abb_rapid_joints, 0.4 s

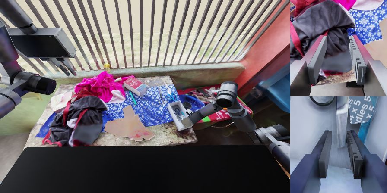R joints 142 -62 -126 -112 59 119 26, 405 -259 18, 18 10 -98, 48 -88 -1, 16. L joints -166 -84 117 -102 -64 150 -67, 501 331 337, 15 0 -99, 0 -100 0, 23. Torso joints 648. Base. Head 0 52. Camera 145 0 611, 62 0 -78, -1 -100 0
T_ROB_R: MoveAbsJ [142.4,-61.9,-125.7,-111.8,58.7,119.4,26.1], vmax, fine, tool0;
T_ROB_R: g_MoveTo 15.8;
T_ROB_L: MoveAbsJ [-165.8,-84.1,116.5,-101.6,-64.4,150.4,-66.8], vmax, fine, tool0;
T_ROB_L: g_MoveTo 23.2;
Set_torso [647.9];
Set_base [0.0,0.0,0.0];
Set_head [0.0,51.6];

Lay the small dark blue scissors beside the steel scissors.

T_ROB_R: MoveAbsJ [142.0,-61.7,-125.9,-111.7,58.4,118.7,25.8], vmax, fine, tool0;
T_ROB_R: g_MoveTo 15.4;
T_ROB_L: g_MoveTo 22.1;
Set_base [0.0,0.0,-0.1];
Set_head [0.0,51.5];
